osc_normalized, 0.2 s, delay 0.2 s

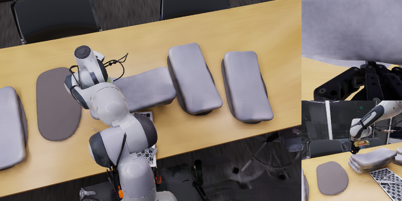R 659 221 129, 13 1 -99, -22 98 -2, 0. Camera -5 -5 1299, 42 -5 -91, -7 -100 2

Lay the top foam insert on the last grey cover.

[-0.028, 0.025, 0.028, -0.037, -0.007, 0.007, 1.00]
